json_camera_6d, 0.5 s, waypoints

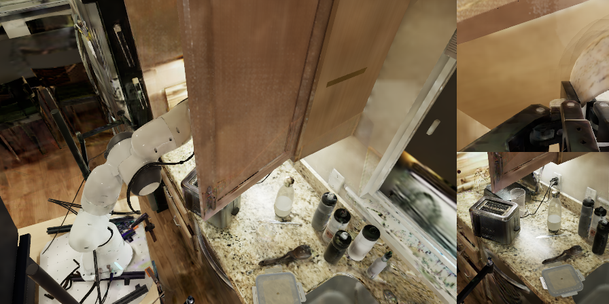R 235 -132 1186, 55 43 72, -16 -79 59, 8. Camera 1340, 0 -67 -74
{"arm": {"position": [0.235, -0.132, 1.186], "rotation": [-0.820, 0.441, 0.364, -0.163, -0.790, 0.591], "gripper": 0.008}}

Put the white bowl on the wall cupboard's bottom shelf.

{"arm": {"position": [0.232, -0.138, 1.198], "rotation": [-0.805, 0.465, 0.369, -0.181, -0.784, 0.594], "gripper": 0.000}}
